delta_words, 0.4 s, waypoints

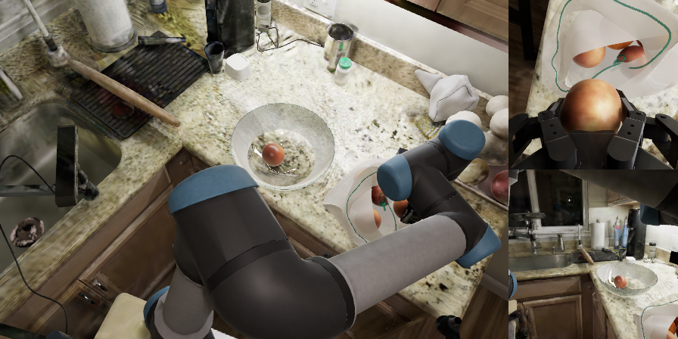R 375 862 410, 0 100 0, 33 0 94, 62. Camera 1010, 0 86 51, 100 0 0

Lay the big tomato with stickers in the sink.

R left 84 up 7 away 111 tipnear 1 ccw 10 tipleft 1 close 1
